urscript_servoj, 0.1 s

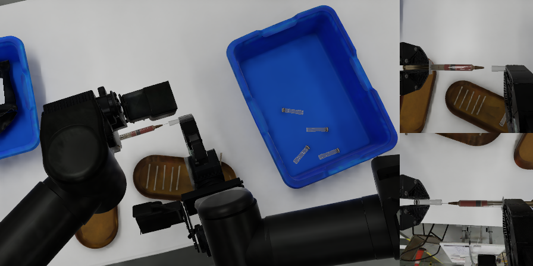R joints -43 -17 97 -90 -17 69 -36, 446 -30 126, 83 4 -56, 56 2 83, 8. L joints -43 19 -69 -79 -33 56 -71, 450 110 131, 4 1 -100, -100 -5 -4, 7. Camera 255 -4 1021, 18 -5 -98, -25 -97 0
servoj([-0.7444, -0.3008, 1.7009, -1.5695, -0.2900, 1.2122, -0.6324]) # right
rq_move(235) # right
servoj([-0.7591, 0.3402, -1.2021, -1.3826, -0.5745, 0.9782, -1.2423]) # left
rq_move(238) # left

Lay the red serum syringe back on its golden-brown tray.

rq_move(255) # right
servoj([-0.7206, 0.3763, -1.1639, -1.4374, -0.5673, 1.0515, -1.2395]) # left
rq_move(255) # left
